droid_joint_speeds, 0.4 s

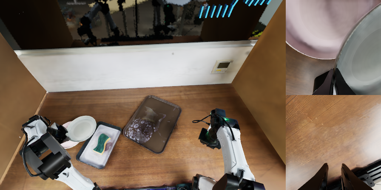R joints -19 71 59 -75 2 17, 194 -318 151, 5 -5 -100, -57 -82 1, 19. L joints 43 110 85 -67 18 -3, 294 450 98, 18 -24 -95, 70 -65 30, 4. Camera -69 26 889, 65 -3 -76, -6 -100 -1

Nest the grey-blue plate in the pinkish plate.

[0.00, 0.00, 0.00, 0.00, 0.00, 0.00, 0.79, 0.18, 0.30, 0.42, -0.16, -0.02, 0.19, 1.00]
